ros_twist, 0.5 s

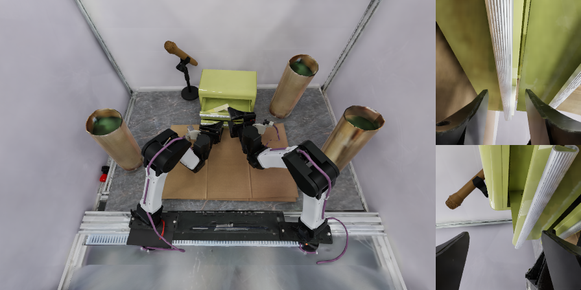R 444 9 159, 97 24 -8, -8 -1 -100, 84. L 449 60 69, 98 -17 -13, 13 -2 99, 40. Camera -98 6 853, 49 7 -87, 8 -100 -3

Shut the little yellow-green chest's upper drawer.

right_twist: {linear: {x: 0.009, y: 0.003, z: 0.003}, angular: {x: 0.00, y: 0.00, z: 0.00}}
right_gripper: {position: 0.085}
left_twist: {linear: {x: 0.006, y: -0.004, z: 0.004}, angular: {x: 0.00, y: -0.01, z: 0.00}}
left_gripper: {position: 0.034}
